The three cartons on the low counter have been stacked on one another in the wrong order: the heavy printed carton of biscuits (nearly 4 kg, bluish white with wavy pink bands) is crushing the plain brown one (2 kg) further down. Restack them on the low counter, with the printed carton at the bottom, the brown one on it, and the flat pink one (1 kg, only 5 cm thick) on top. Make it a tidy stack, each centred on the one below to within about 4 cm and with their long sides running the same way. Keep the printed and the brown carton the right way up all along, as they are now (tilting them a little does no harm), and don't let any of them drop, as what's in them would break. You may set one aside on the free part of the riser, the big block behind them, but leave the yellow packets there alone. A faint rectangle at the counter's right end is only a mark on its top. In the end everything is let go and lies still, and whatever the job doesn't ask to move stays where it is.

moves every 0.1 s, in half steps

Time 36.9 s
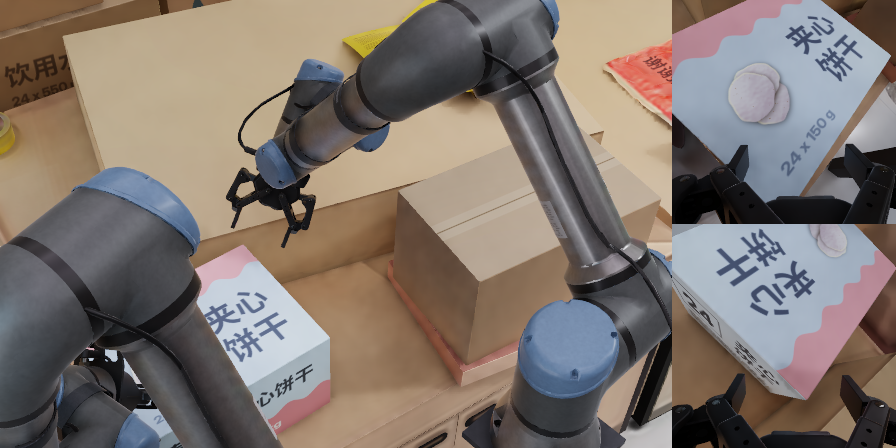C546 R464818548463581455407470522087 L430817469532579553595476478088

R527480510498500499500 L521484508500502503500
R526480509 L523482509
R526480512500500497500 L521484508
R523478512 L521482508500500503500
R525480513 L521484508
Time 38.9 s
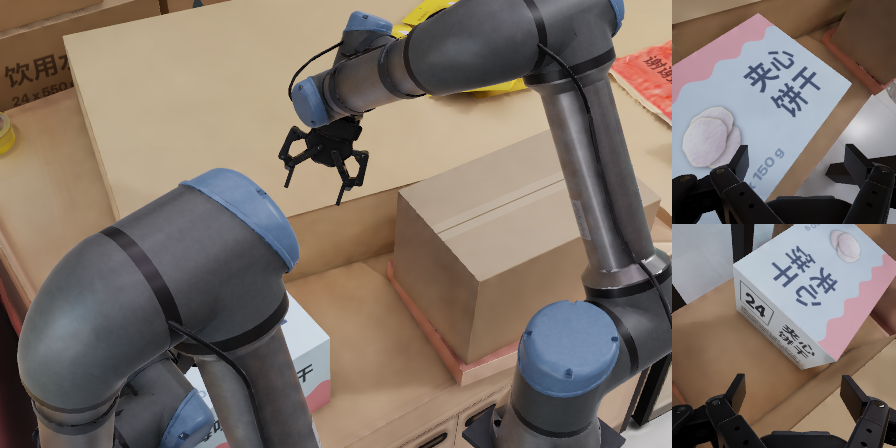C546 R487803558468583454406476523087 L450803477528580553595483476088

R523480512500502497500 L521482508
R523480512 L523484509
R526482512 L525484510500500503500
R528484513501500498500 L526484512
R528484513 L525482513
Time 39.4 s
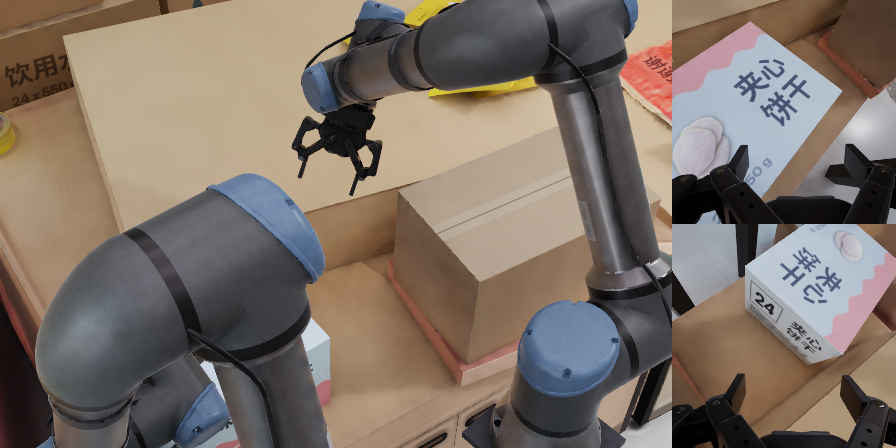C546 R493799560469583454405478524087 L455800479527580553596484476088

R528482513 L525484513500500503500
R526482512501500498500 L528484513
R528482513 L526484512501500506500
R526484512 L525484510
R528486513500500497500 L526486512
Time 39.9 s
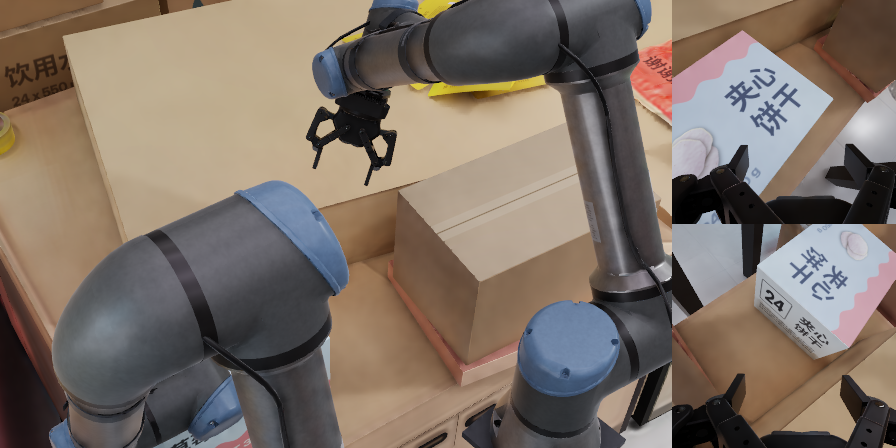C546 R500796563470584454405479524087 L461796481525581553596487476088

R528488513 L528488513
R529490514 L529490514500502503500
R529492511 L528490513
R528490513501500498500 L528490513502500504500
R529488514 L528490513
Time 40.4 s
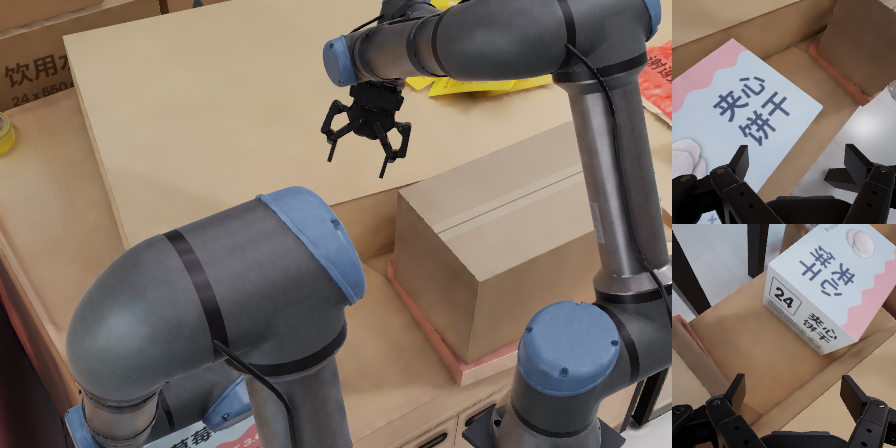C546 R506795566472584454405481524087 L468794484524581554596488475088

R529488514 L531492512
R528490513501502498500 L529494511500502503500
R528492513 L529496511
R529494514 L528496513
R529496514498500499500 L528498513
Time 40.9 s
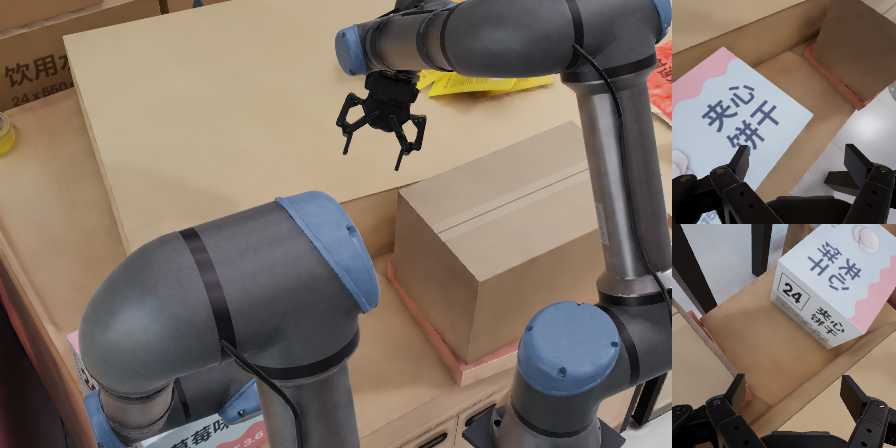C546 R513793569472584454405482525087 L474793487523581554596490475088

R529498514 L528500513500500503500
R531498512 L529500511
R531498512501500498500 L531500512
R531498512 L531498512
R528500513 L528500513500500503500
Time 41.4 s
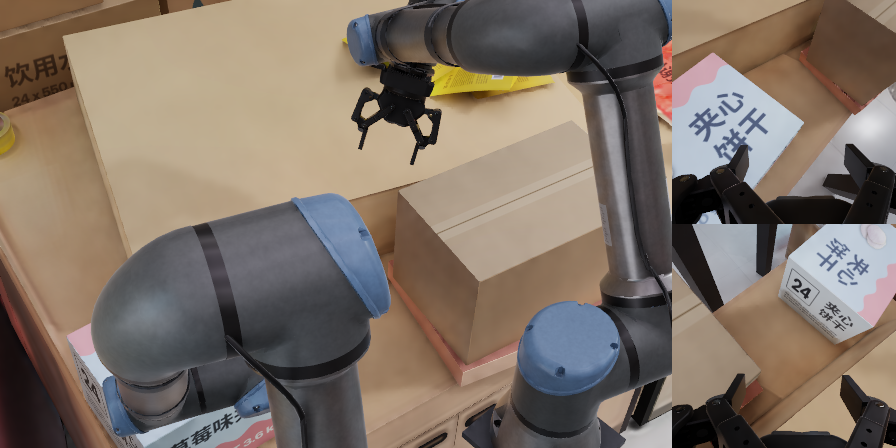C546 R520793572473585454405483525087 L481793489522581554596491475088

R531500512500500497500 L526500512
R529500511 L526502512
R531500512 L527500510
R529502514 L527500510500500503500
R529502514 L525500510
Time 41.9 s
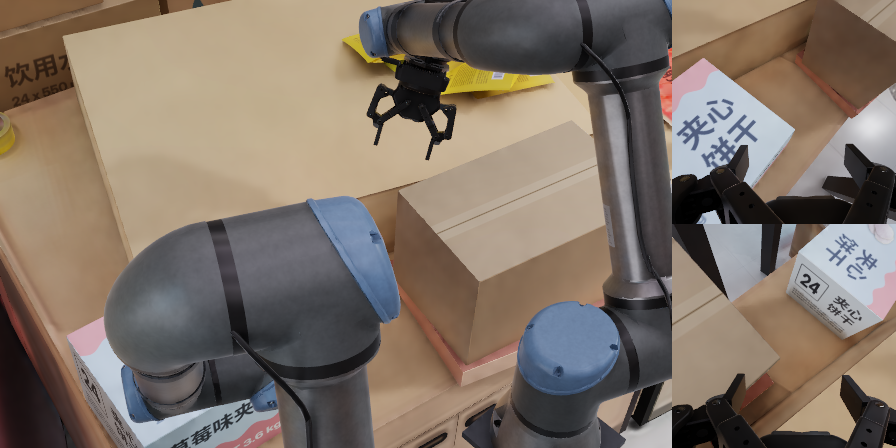C546 R527793574474585454404484525087 L487793492520582554596493474088

R531502512500500497500 L525502510
R531500512 L525502510
R531500512 L526502512500500503500
R529500511 L526500512
R529502511500502497500 L526500512
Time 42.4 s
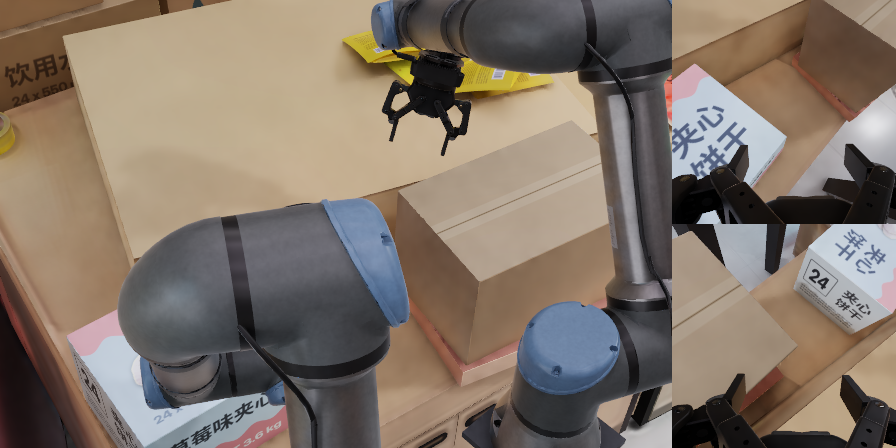C546 R534793577475585454404486525087 L493793494519582554597495474088

R529502514 L525500510
R529502514 L525502510502500501500
R531500512 L527502510
R531500512 L527502510500502503500
R531502512 L526502512
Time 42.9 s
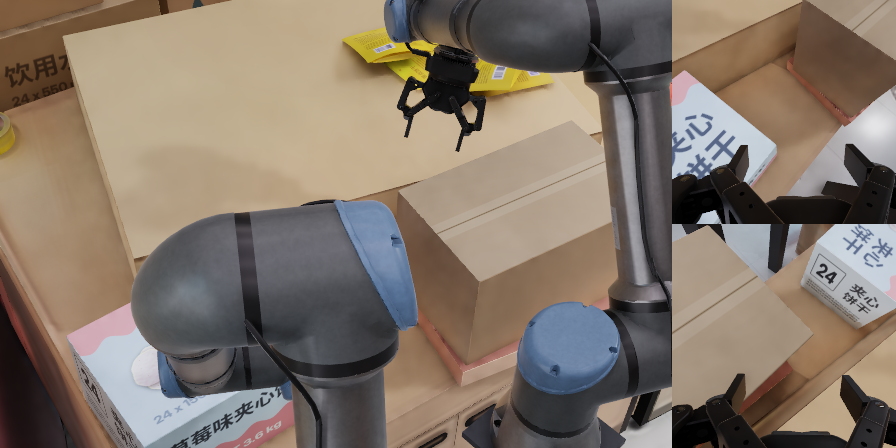C546 R540793580476585454404487526087 L499794496518582555596496474088

R531502512500500497500 L525502510
R529502511 L525502510
R529500514 L526502509500500503500
R531502512 L527502510
R531500512 L527502510
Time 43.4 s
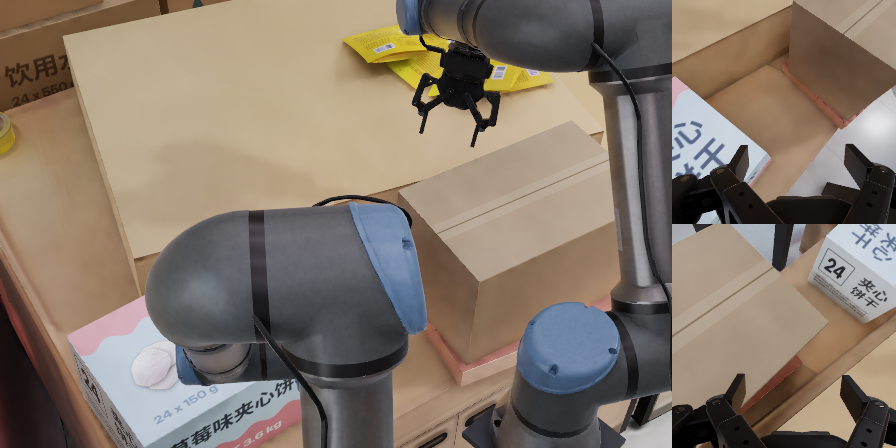C546 R547794583477585454404488526087 L504794499517582555596497474088

R531502512500500497500 L526500512
R529500514 L525502510
R531502512 L527502510500500503500
R529500511 L526502509
R529502511500500497500 L526502509
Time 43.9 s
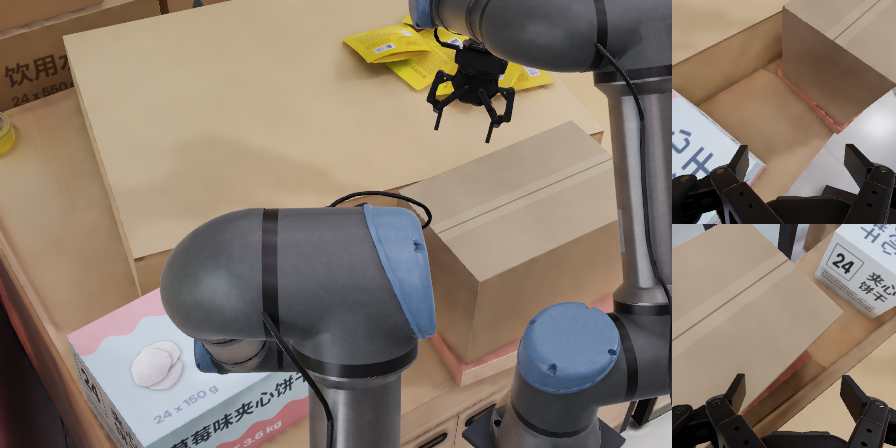C546 R554794586478586453404489526087 L510794501516582555596498473088

R529502511 L525502510
R531502512 L526502512500500503500
R531500512 L526502512
R529500514498502499500 L527502510
R531502512 L526502509
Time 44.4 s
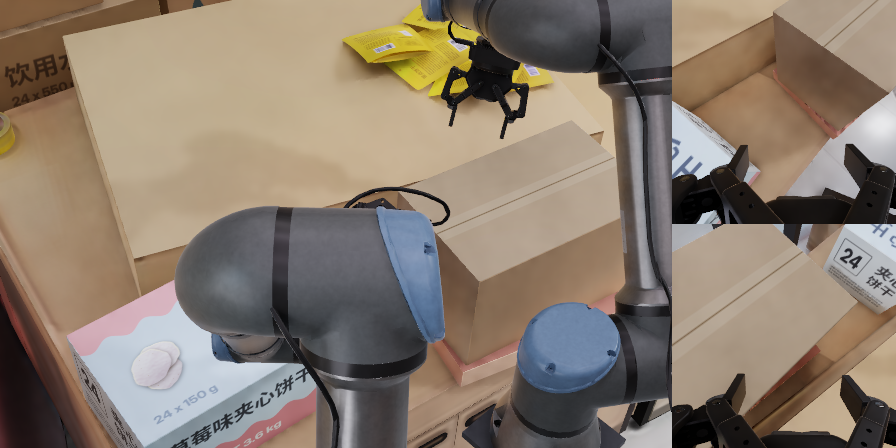C546 R561794589479586453404491526087 L516794504516582555596500473088

R531502512 L526502509
R531502512501500498500 L525502510500500503500
R528500513 L527502510
R531500512 L527502510
R531500512498500499500 L526502509
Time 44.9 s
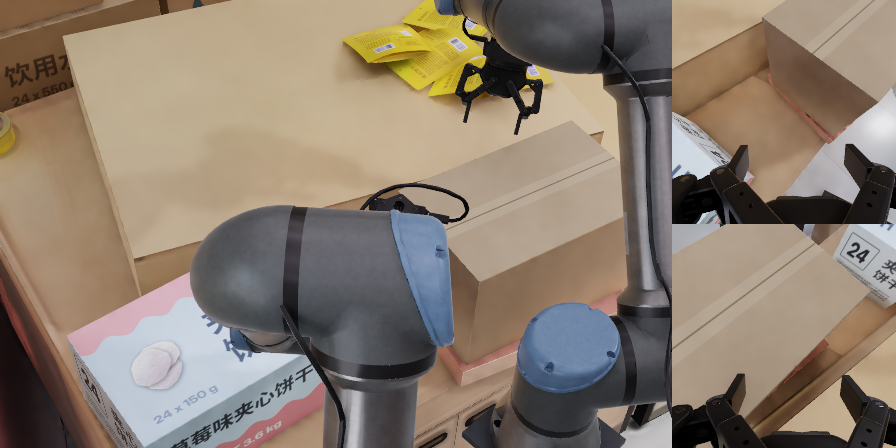C546 R568794591479586453404492527087 L522794506515582555596501473088

R531502512 L525502510500500503500
R531502512 L526502509
R531502512500500497500 L527502510
R531502512 L527502510
R528502513 L525502510
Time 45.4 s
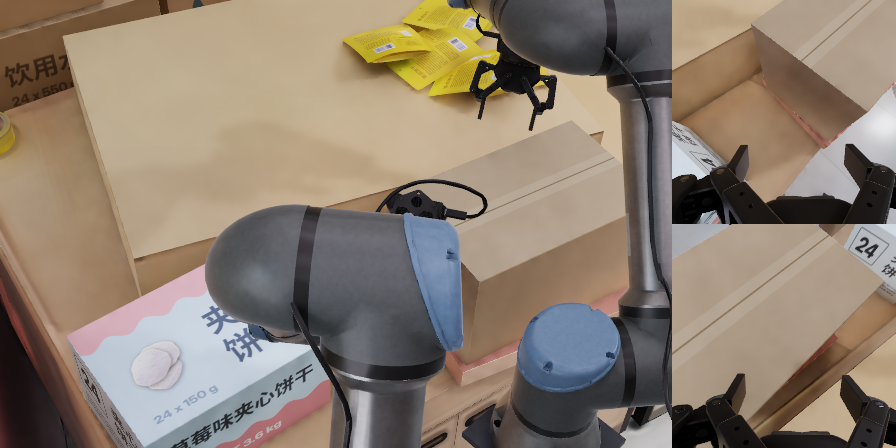C546 R575795594481586452404493527087 L528795508514582556596502473088

R529500511 L525502510500502503500
R531500512500500497500 L526502509
R531502512 L527502510
R531502512 L527502510
R531502512 L527502510
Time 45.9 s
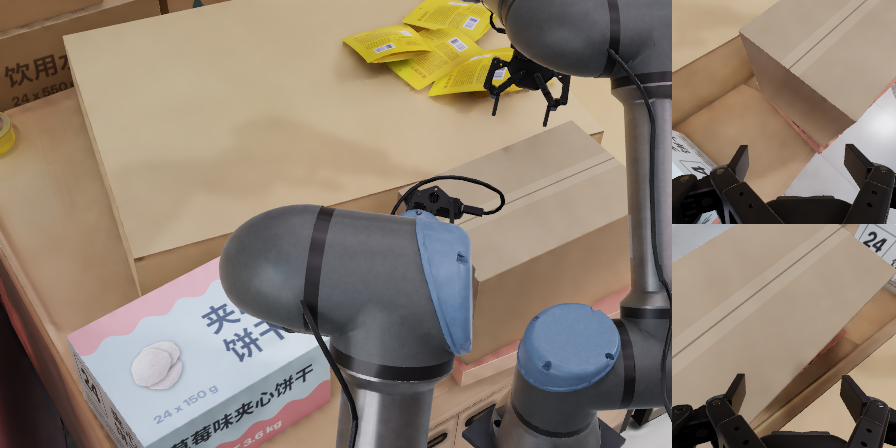C546 R582795597482586452404495527087 L534795511513582556596503472088

R531500512 L526504509500500503500
R531502512500500497500 L526504509
R529502511 L525502510
R529502511 L526502512
R529500514 L526502509502500501500
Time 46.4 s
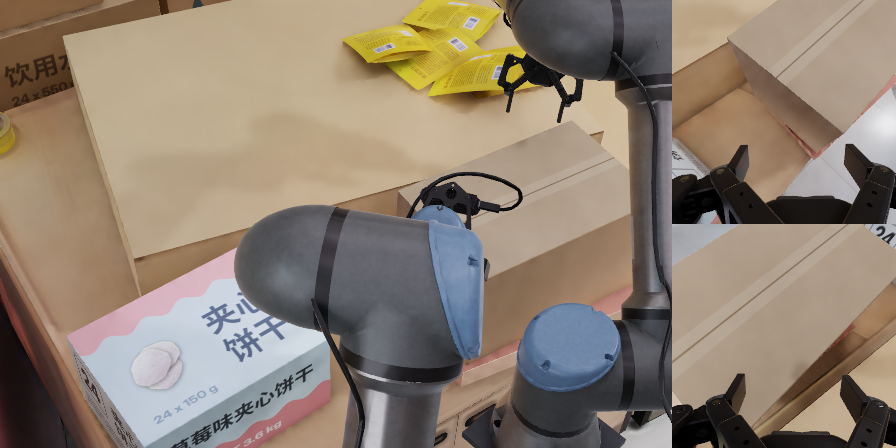C546 R588795600483586452404496527087 L539795513512582556596504472088

R531500512498502499500 L527502510
R531502512 L526502509
R531502512 L526502512500500503500
R531502512501500498500 L526502509
R531502512 L527502510
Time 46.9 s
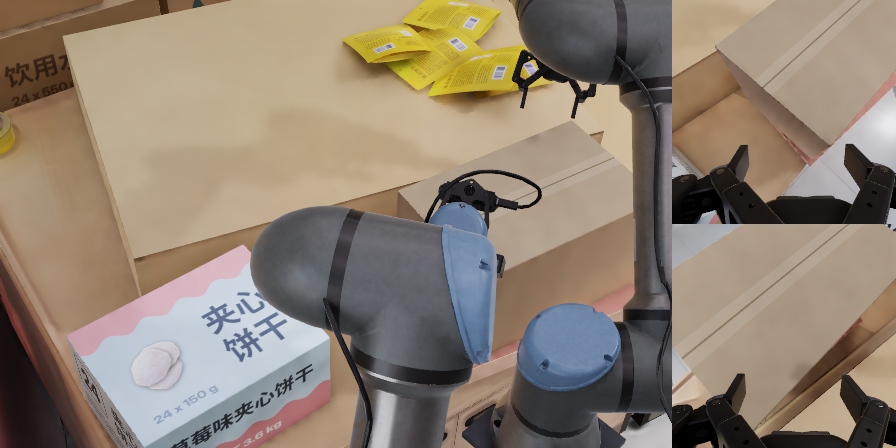C546 R595795603483586452404497528087 L545795515511582557596506472088

R529502511 L526502509
R519500509 L517502507
R515500506498500499500 L514502505
R517500507 L515502506500500503500
R521502508 L520502507
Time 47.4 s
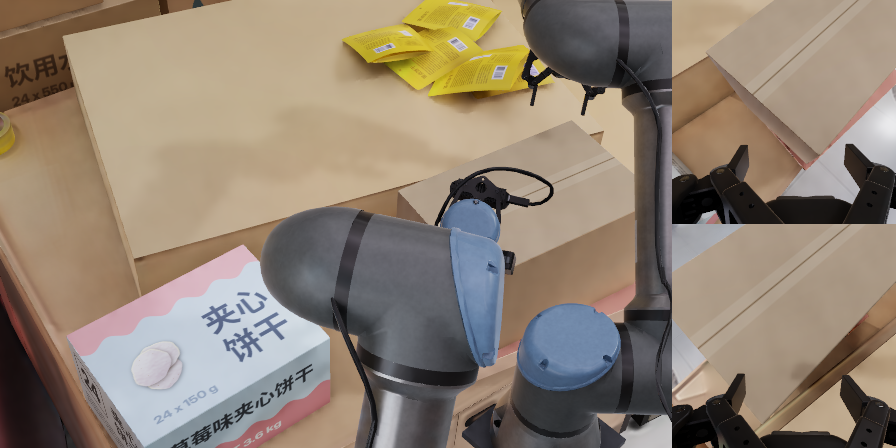C546 R600795605484586452404498528087 L549795517510582557596507472088

R520502507 L518502506
R517502507500500497500 L515502503
R517500507 L514502505
R515500506 L514502505
R514500505 L512502504
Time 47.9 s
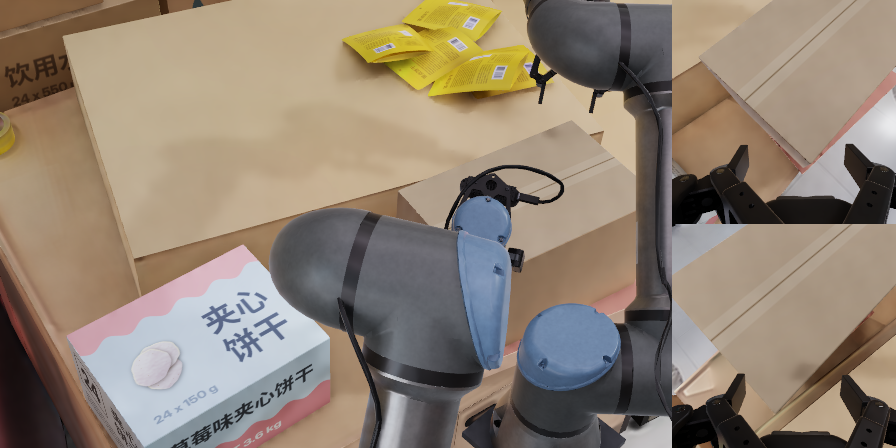C546 R604795606485586451404499528087 L553796518510582557596507472088

R511502505 L510502503
R509502504 L508502503
R509502504 L508502503500500503500
R508500503 L508502503
R508500503 L509502501
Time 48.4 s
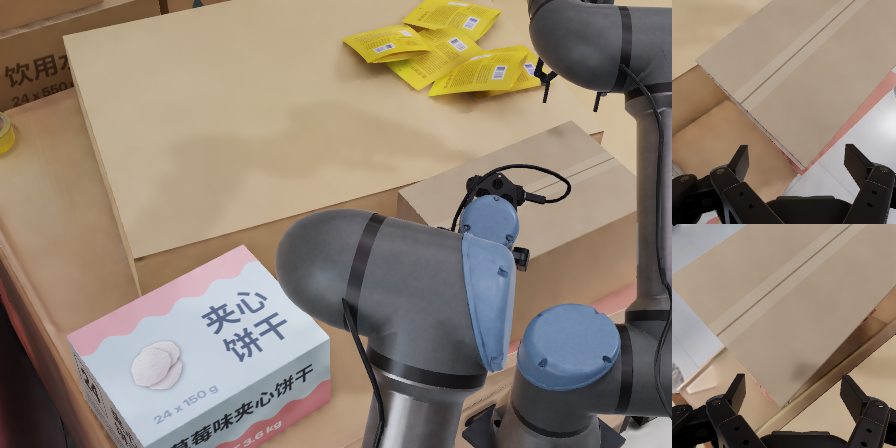C546 R606796607485586451404499528087 L554796519509582557596509472088

R506500502 L506502502
R508500503 L506502502
R506500502 L506500502
R506500502 L507500500
R504502501 L506500502
